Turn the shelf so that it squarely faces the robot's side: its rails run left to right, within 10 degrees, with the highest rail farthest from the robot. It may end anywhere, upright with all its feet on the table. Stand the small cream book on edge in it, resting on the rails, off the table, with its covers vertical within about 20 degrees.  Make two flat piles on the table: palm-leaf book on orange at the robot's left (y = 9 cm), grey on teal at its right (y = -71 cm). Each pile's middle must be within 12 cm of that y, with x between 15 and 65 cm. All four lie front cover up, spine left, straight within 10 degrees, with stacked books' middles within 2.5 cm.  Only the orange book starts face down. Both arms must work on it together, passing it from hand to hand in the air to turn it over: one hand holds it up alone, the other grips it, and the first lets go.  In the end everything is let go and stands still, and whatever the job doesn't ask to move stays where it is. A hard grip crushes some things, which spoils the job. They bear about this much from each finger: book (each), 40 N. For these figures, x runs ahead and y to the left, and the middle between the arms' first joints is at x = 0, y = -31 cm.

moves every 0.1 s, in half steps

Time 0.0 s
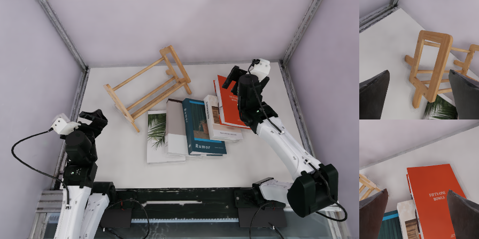C561 R554671388517525595594525476081 L407678352465514593575445536081

L537530523474496508474
L576562545449492517474
L606586564426488526482
L594584565423476532500
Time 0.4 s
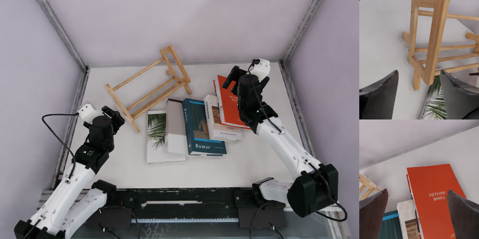C561 R554671388517525595594525476081 L425691360470538587583466543056

L561562551436466531500
L547546538448466527500
L529520522466472521500
L521512513473478518500
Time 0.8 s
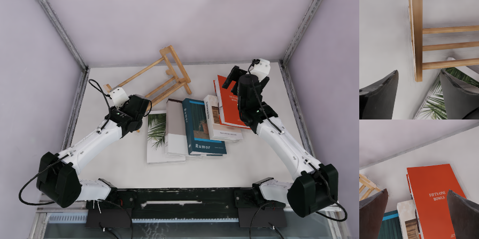C561 R554671388517525595594525476081 L436702369456558569581493558056

L499502498485482513500
L488490493495486511500
L483480492501490509500
L485476496504492507500
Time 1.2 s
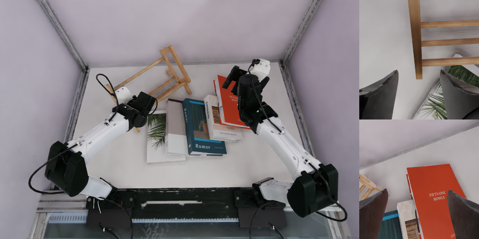C561 R554671388517525595594525476081 L437704368452562562579500561056

L488474501506494506500
L489474502506494506500
L492476503508494504500
L494482502505496504500
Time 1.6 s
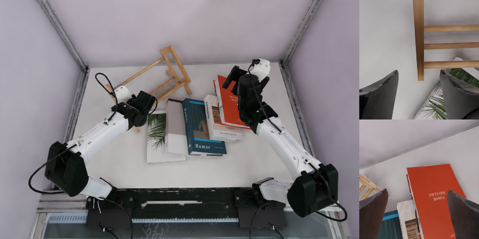C561 R554671388517525595594525476081 L436702368449559562578500563056

L497492499
L499496498
hold
hold
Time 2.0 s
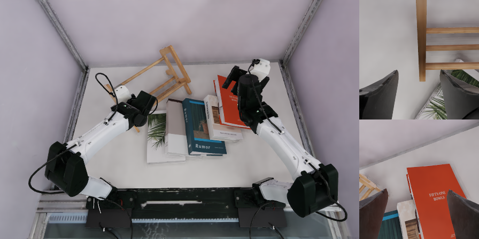C561 R554671388517525595594525476081 L435701368448558562577501564056

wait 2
L491512516
L480526531
L470538544
L461554550
L463570549493506500500
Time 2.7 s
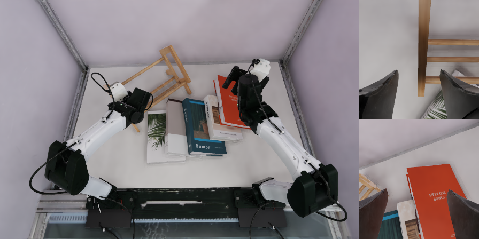C561 R554671388517525595594525476081 L430702374446556563575499566056

L471574551492508498500
L486560536493510497500
L497542524495510496500
L505532511495510496460
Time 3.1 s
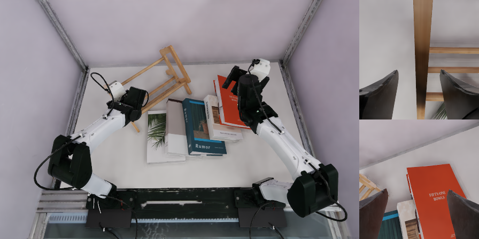C561 R554671388517525595594525476081 L427707379446556563576499565050

L503528505493508497460
L501530502493506497460
L500532500492506498482
L499530498492504498489
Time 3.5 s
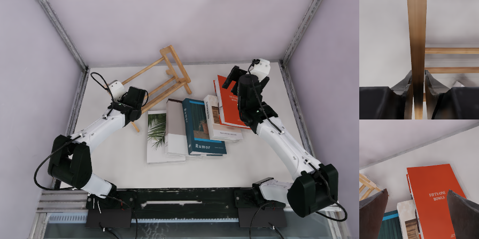C561 R554671388517525595594525476081 L428707380448556564577498564011

L501530497492504498490
L501530494492504498490
L500528493492502498490
R484520516487500480488 L466522506490512499490
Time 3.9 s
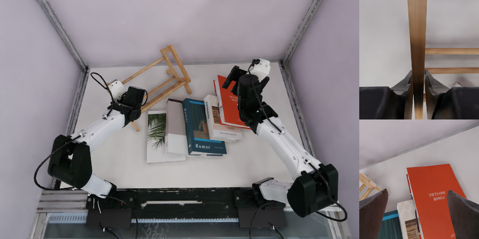C561 R554671388517525595594525476080 L427707381448555566578498563011

R469540533471502460488 L431518522490522499490
R459554549460504440491 L402516537489532498490
R500500500500500500500 L500500500500500500490
R500500500500500500500 L500500500
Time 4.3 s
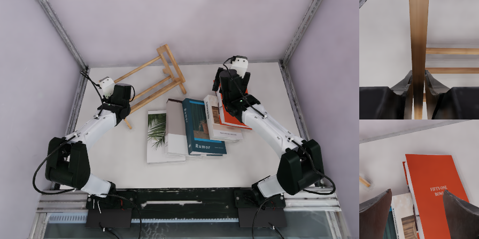C561 R546683392518538591597506478070 L419707384449555566578498562011

R518476488508504509500 L541500482501494502490
R497456514512502507500 L537498490
R493472514508502504500 L516500492
R494476513508502504500 L512500492
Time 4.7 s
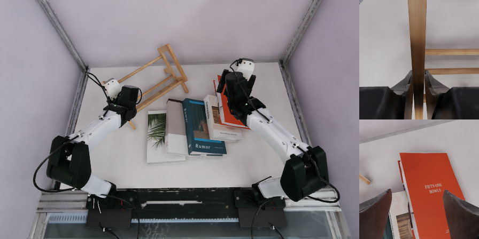C561 R549682391519537591597508476069 L423707384449553567579498562011

R495472511508502504500 L510498493
R495472511508502504500 L510500493
R495472511508502504500 L510500493
R497480507507502503500 L508498494
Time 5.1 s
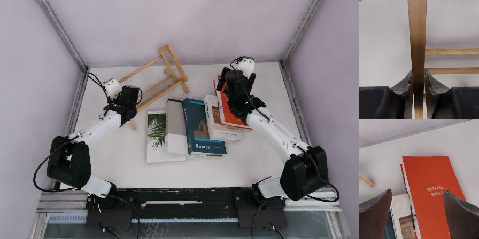C561 R548679392519535592597510477070 L423707383449554566578498562011

R499492503 L507500496
R501498502 L504498499
hold
hold
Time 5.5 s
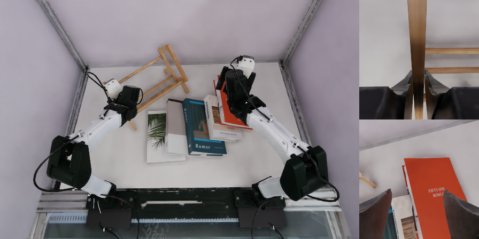C561 R548678392518535592597511477070 L424707383449555566578498563011

hold
L503490505498502504490
L504482507496502508490
L503474512494504509490
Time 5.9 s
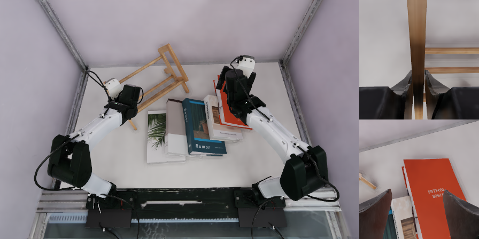C561 R548678393519534592596511476069 L425707383449556565578499563011

L499470513493504512490
L480470516494510513490
L461474521496516515490
L437480532496524512490
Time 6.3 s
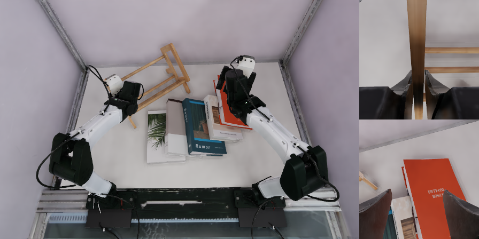C561 R548678393519534592596511476070 L424705386450557565580501560011

L419480540498530511490
L404482547501536512490
L399482551502540513490
R485518517486500478500 L399478558506542516490
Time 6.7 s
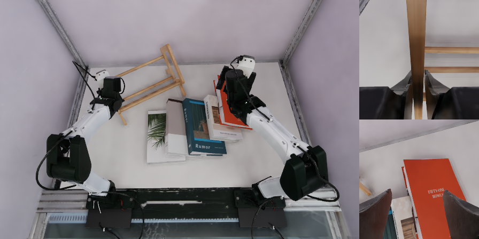C561 R548678393520534592596511476070 L412706392461560570587500549011

R471530536471502457500 L404478565506544516490
R460542551458502437500 L413480578508546516490
R463548549452504424500 L417478592510546515490
R480550538448506419500 L421472598512546514490
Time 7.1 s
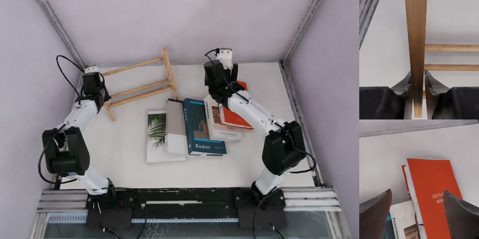C561 R538684404528542586596485477069 L399707401475562575595500532011

R491546530448508415500 L424470599513546513490
R501548526447508417500 L430472597515544512490
R507552522448508419500 L434474592514540510490
R517560518450506422500 L440478586514536510490
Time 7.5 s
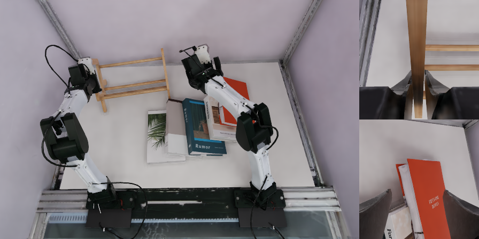C561 R532693413545546577585450481069 L390707415490561579599499514011

R523564516451506427500 L444482578513532508490
R532566515455504434500 L451488559512526507490
R533566517460504440500 L455494544512520504490
R539560512465504448500 L460502527511512502490
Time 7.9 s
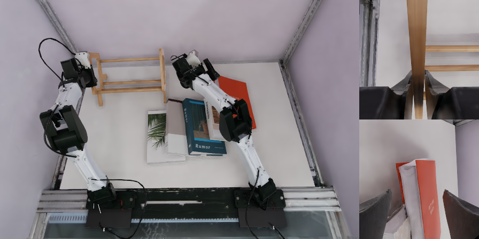C561 R531706419557546568569428491069 L386707423500559581600498501011

R538552510473504456500 L462510518509506499490
R538536503478502464500 L467510512507502500490
R540522502483502471500 L471510510507500500490
R537500502488504479500 L474510508
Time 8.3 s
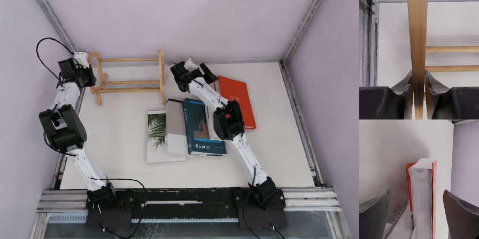C561 R532715421562544565559419499069 L385707425503558582600498498011

R534492501493504483500 L473510506
R531490499494504487500 L473510506
R528490495494504487500 L473510506
R527490494495504489500 L476510507
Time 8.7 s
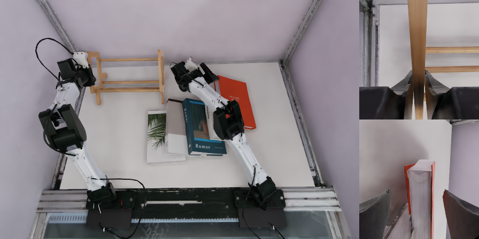C561 R533715422563543564558418499069 L384707425504556583600497497011

R527490494495504489500 L479510502
R526492495493504490500 L484510498
R520494494494504492500 L489510495497494502490
R513496494497502495500 L493510493496496501490
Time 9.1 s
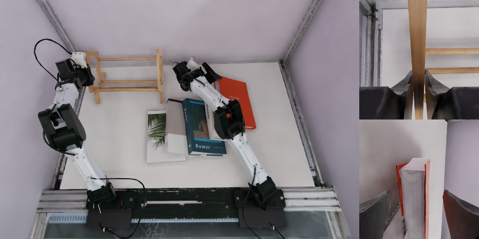C561 R536714421566542562554416499069 L382707427504554584600497497011

R501496497 L494510492496496501490
R494498499 L496510493496496501490
R494498499 L496510493496496501490
R494498499 L496510493
R494498499 L497510492
R494498499 L497510492
R494500499 L497510492
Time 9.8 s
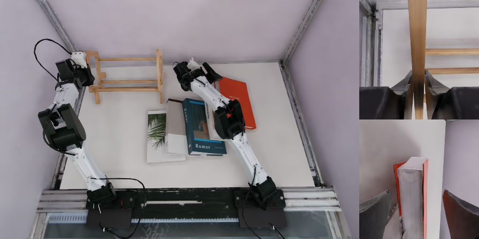C561 R537714421567542562553415499069 L382707427504554584600497497011

R496500501 L497510492496496501490
L497510492494496499490
R509498484497500499500 L500510493494496499540
R518496469 L504510492494496499540
R531518474494498499500 L507508493496498501540
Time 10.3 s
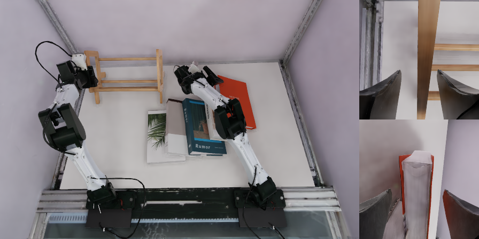C561 R539719417568543559550414505069 L381712425502558581600497500049

R533522495502498503500 L516484502501502502511
R535518534510498508500 L521458513509504503507
R552522559510500508500 L524448518512506504500
R544512555508500509500 L523436502515506504500
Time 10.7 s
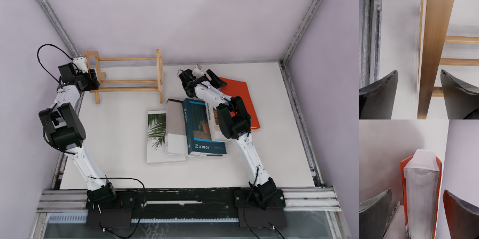C561 R545722418569541560549413504069 L380715423501561579600496502057

R529508540506498508500 L522424483515506504500
R506514523501496504460 L521410467515506504500
R492516513498494501460 L522380464521508505500
R488512511499494498460 L520374458518508502500
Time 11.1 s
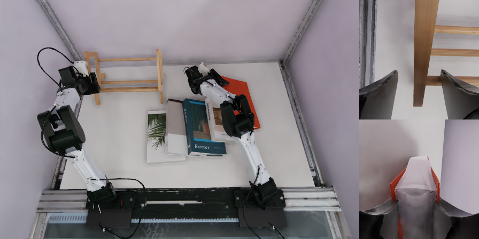C561 R550722421570540559549413501031 L382715416501563577600495503057

R488514511499494496481 L522374457519510499500
R488514508498494494484 L533380456518512491523
R490516507499496491486 L546386454516514484523
R492514506500498493487 L561390452515516476516
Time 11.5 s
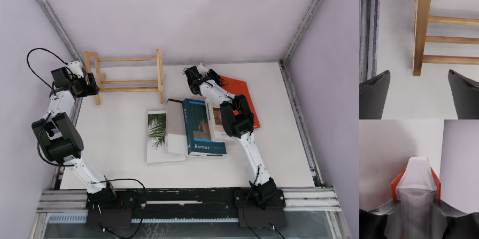C561 R549721422569539560547412503027 L383708408503564577599490504080

R494514506501498494487 L569392449513518469500
R493480493499500496487 L575394447512518463500
R490446478501500497490 L579394445509518460500
R488412457499500503490 L582398443508518458500
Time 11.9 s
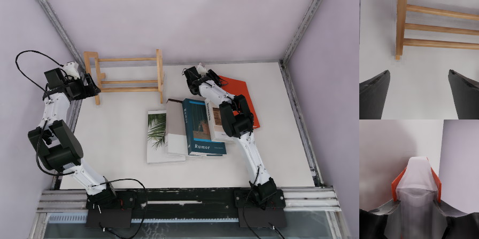C561 R548721421570539560546411505027 L389701400515564576596474503080

R489378440503500508490 L587400439507518457500
R491350419507502517490 L587402437509518456500
R495342407508504526490 L587402437509518456500
R498358386505504535490 L586402435509520456500
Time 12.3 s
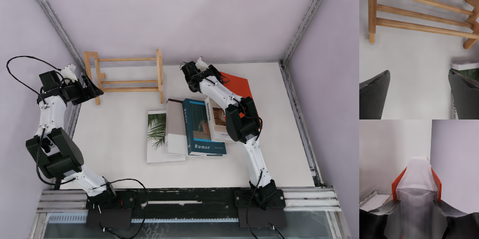C561 R546701411567541562552414500027 L397695391529562573589455503080

R498386371497502543490 L586402435509520456500
R497408355492500549490 L589406435508520454500
R491416350489500555490 L592410436508520454500
R479426346492500568490 L594412439509520453500
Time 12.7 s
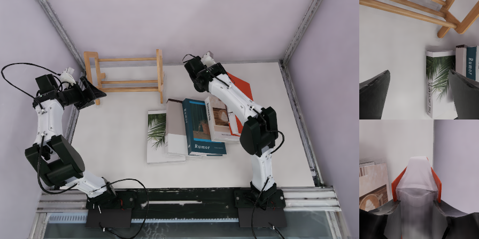C561 R545683392557553563569428498027 L405690383544557569578437503080

R469432343492500578490 L594414442509518453500
R457446339493498594490 L593416445509518453500
R444454338494498605490 L594416449509518453500
R433464364496502613490 L597418454510518450500
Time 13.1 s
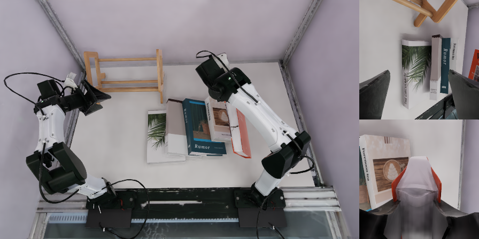C561 R542671370530569566593462497027 L414686376556550566562422506080

R422468394501506620490 L601422456510520450500
R416478457505516622490 L601422461513520451500
R409486508508522623490 L605420466515522451500
R408482578516536624490 L604418469518520452500
